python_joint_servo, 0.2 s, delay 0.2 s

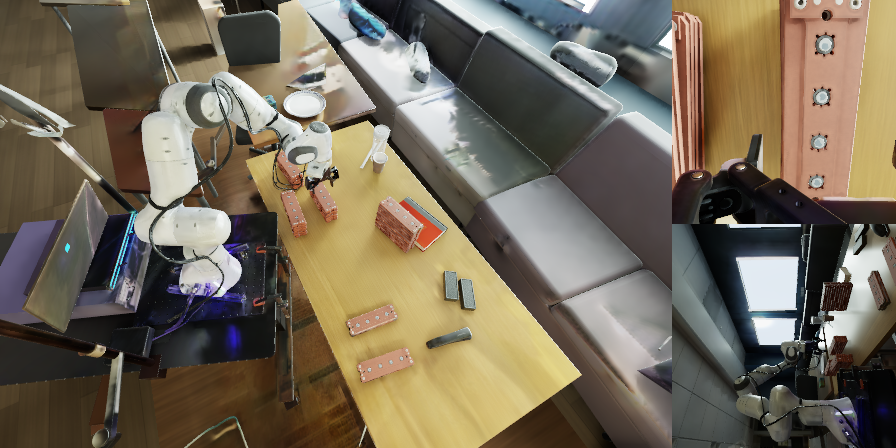R joints 82 34 -38 -125 38 147 84, 407 367 131, 0 0 -100, 93 36 0, 89. Camera 379 -481 1173, 6 53 -84, 100 -10 1
arm.servo_j([1.434, 0.602, -0.657, -2.183, 0.659, 2.565, 1.470])
arm.gripper.move(0.089)

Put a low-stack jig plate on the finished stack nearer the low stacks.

arm.servo_j([1.370, 0.685, -0.575, -2.144, 0.727, 2.613, 1.427])
